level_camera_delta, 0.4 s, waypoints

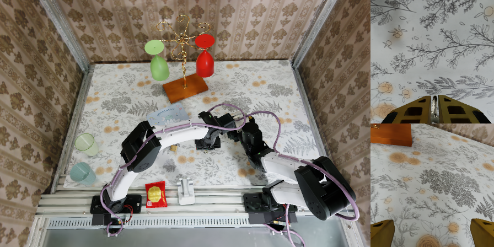R 205 848 486, -13 42 90, 94 -23 24, 68. L 68 895 395, 1 99 15, 100 -1 2, 4. Camera 938, -2 87 49, 100 3 0

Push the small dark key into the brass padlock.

R500500500500500500499 L503493500501501498496
